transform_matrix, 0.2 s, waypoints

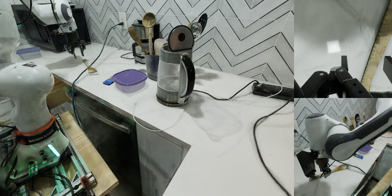R 500 -362 66, -1 -5 -100, 5 -100 5, 51. Camera -599 -59 403, 63 -53 -57, -66 -75 -2
matrix: 0.999 0.052 -0.007 0.500 0.051 -0.998 -0.048 -0.362 -0.009 0.048 -0.999 0.066; gripper: 0.051

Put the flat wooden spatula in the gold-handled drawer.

matrix: 0.989 -0.145 0.000 0.519 -0.145 -0.989 -0.001 -0.402 0.000 0.001 -1.000 0.056; gripper: 0.052
